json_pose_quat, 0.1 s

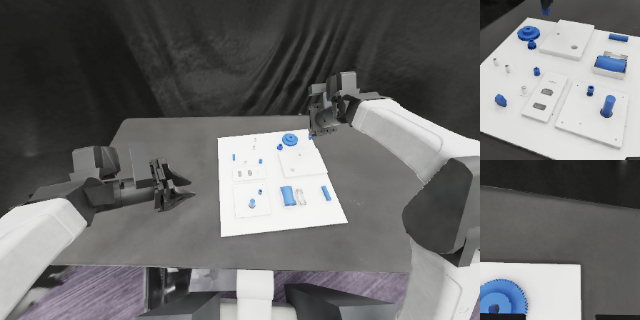R 560 -229 68, 61 2 -79, 6 -100 1, 10. L 344 182 130, 37 -82 -43, -91 -41 0, 35. Camera 157 37 547, 54 1 -84, -4 -100 -4
{"right": {"position": [0.560, -0.229, 0.068], "rotation": [0.003, -0.947, -0.030, -0.321], "gripper": 0.010}, "left": {"position": [0.344, 0.182, 0.130], "rotation": [0.289, 0.710, -0.460, 0.448], "gripper": 0.035}}

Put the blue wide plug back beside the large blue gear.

{"right": {"position": [0.561, -0.232, 0.056], "rotation": [0.012, -0.948, -0.041, -0.317], "gripper": 0.000}}
